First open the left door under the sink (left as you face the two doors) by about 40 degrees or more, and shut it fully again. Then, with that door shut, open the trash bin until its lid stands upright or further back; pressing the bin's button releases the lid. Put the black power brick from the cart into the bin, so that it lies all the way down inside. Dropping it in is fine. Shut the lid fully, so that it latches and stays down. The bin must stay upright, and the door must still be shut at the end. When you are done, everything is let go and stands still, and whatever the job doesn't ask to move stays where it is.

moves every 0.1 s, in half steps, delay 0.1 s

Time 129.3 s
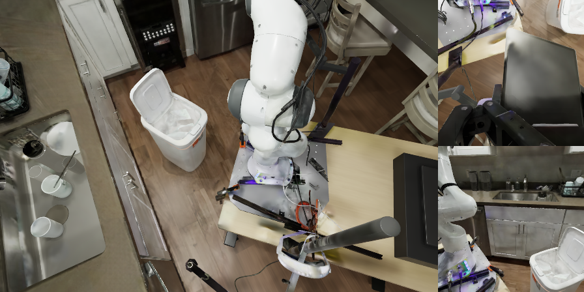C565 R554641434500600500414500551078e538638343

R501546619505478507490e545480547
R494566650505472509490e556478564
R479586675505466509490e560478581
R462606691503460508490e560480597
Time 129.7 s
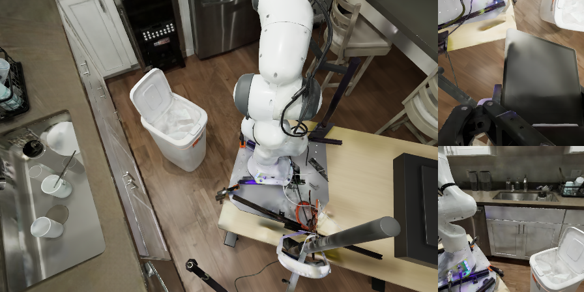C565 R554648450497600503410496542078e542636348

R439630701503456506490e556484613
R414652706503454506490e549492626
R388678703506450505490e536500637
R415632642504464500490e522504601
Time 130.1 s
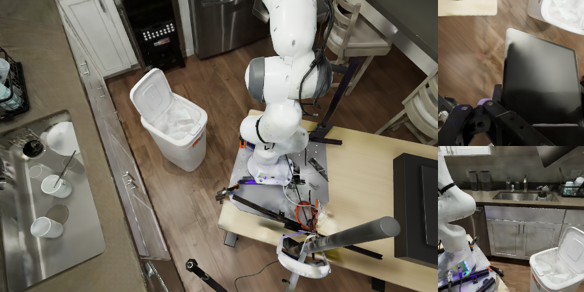C565 R544668479490599505403489523078e550634362

R396648632504462496490e509512606
R370670625506456497490e494520612
R328712625509448495490e479530626
R366670590507460495490e479526600
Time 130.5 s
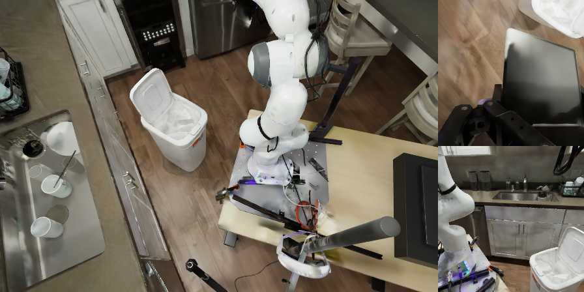C565 R526692500486599505401486503078e551636378

R345696574505458494490e463538607
R327714554509452493490e446548607
R369660536509462493490e456538578
R343694516509458493490e439550582
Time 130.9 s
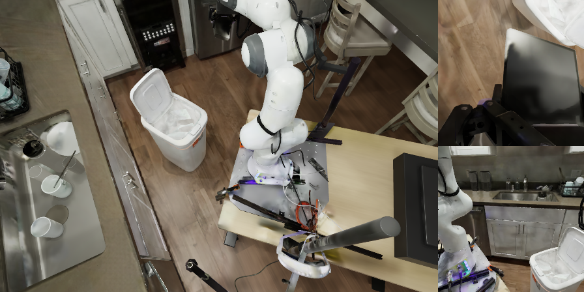C565 R502723510485599504402486483078e547641394

R328718494509452493490e423562582
R368668492509460493490e437550560
R353698466509456491490e419562562
R347714444511452491490e408572555
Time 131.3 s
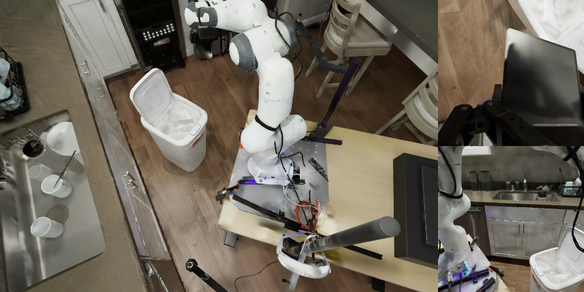C565 R479753509485599503407487465078e537648405

R384660452511460493490e428556537
R377682427511456493490e414568533
R379692407511452493490e407576526
R378710382513448493490e395586519
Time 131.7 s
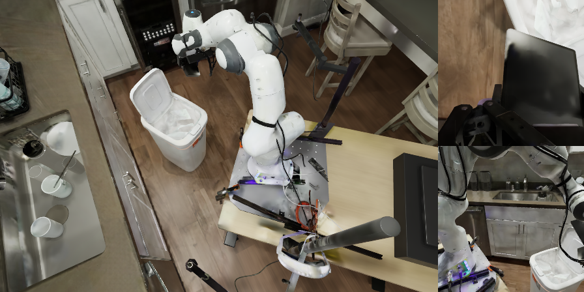C565 R460781500486599504416490447078e525658411

R409658406511460493490e420568512
R420654399511460493490e419570504
R434642399511458495490e424568496
R439640389511456495490e425568488
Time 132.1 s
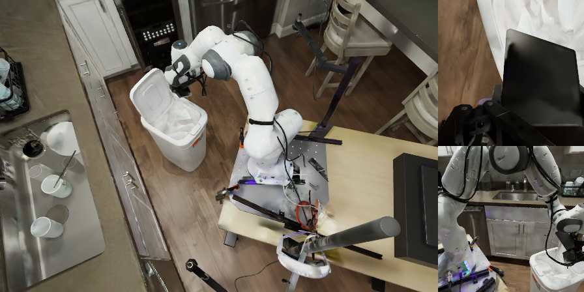C565 R445808483488599505427494432078e513669414

R448636384511458495490e425568484
R457618393508464497490e436562481
R469590414508470497490e450548483
R480556444506476499490e467532486
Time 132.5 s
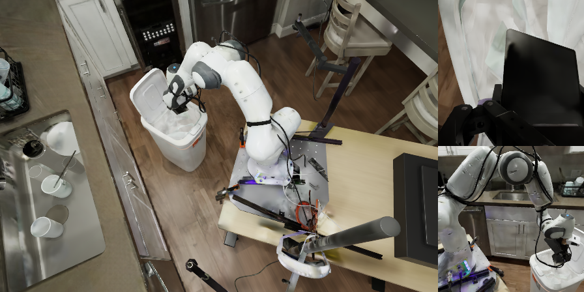C565 R439828467488599506439497421078e503678412

R487526470506482499490e483516490
R492508485504488498490
R493500491504490500490
R491498489502490500490
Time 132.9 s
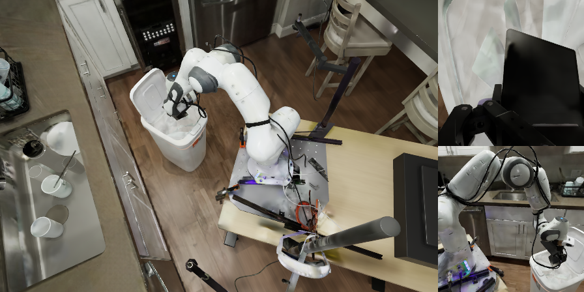C565 R438833463489599507443499418078e500682411

R490500485502490500490
R490500485502490500490
R490500485502492500490
R492500485
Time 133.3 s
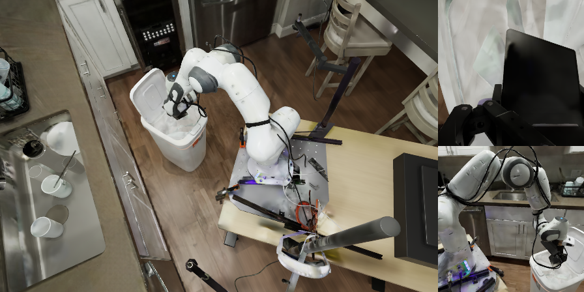C565 R437833463488599507445500416078e500682411

R495500487
R501500494
hold
R504498502
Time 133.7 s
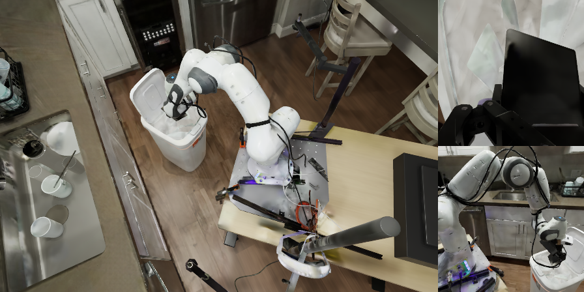C565 R436833461488599507447500415078e499682411

R502498502
R502498502
R502498502
R502498502
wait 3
R500498500500502500514
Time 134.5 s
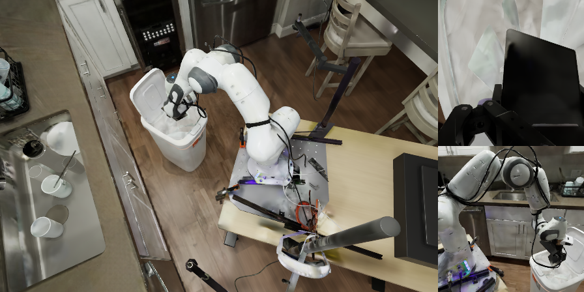C565 R437833462488599508447500415078e500682411

R500498500500502500511
R500498500500502500511
R502500498498502500505
R504506496
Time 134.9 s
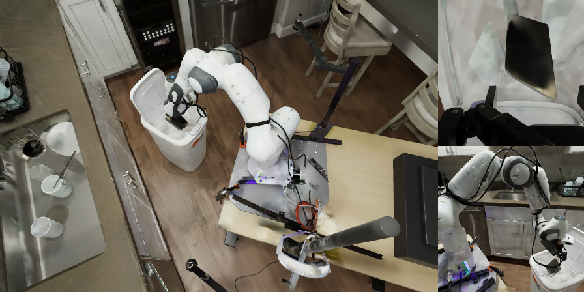C565 R436832462488599508447500415089e500681411

R507510495
R505510492
R501508494
R498506496
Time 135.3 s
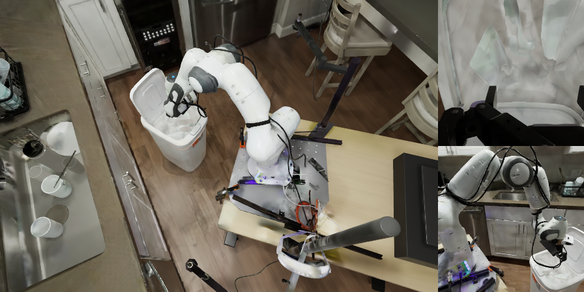C565 R437832462488599508446500416089e500681411

R498504498
R498504498
R487478507500500500500
R476450514502500502500
R459408526503500506500
